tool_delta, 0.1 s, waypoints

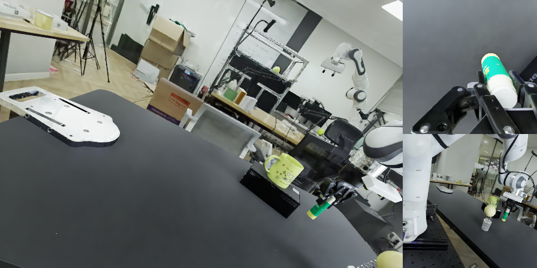R 631 243 551, 0 100 1, -99 0 -10, 32. Camera 343, 19 36 91, 88 -48 0

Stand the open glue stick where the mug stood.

R546534483501503501469
